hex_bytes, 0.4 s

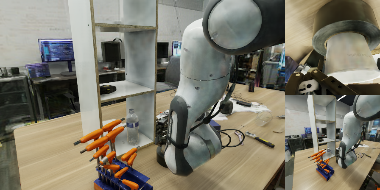R 126 456 705, -7 76 65, -99 -1 -10, 88. Camera 543, 0 29 96, 100 0 0

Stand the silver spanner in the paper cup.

88B7DB6AD80F88580A008
